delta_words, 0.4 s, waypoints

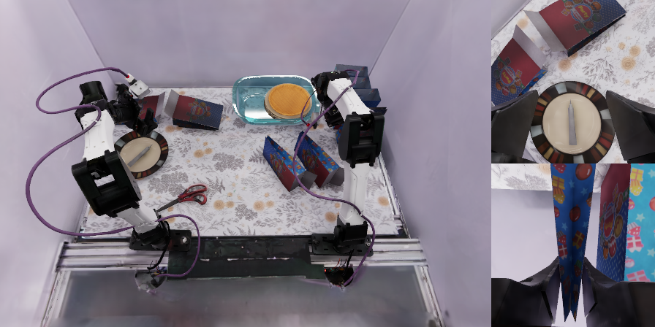R 421 797 650, 61 79 2, -5 1 100, 23. L -331 740 603, 49 56 66, 74 13 -66, 91. Camera 942, 1 87 49, 100 -1 0

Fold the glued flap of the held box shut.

R left 4 down 4 away 5 tipaway 1 tipleft 1 open 13 L tipaway 0 open 1
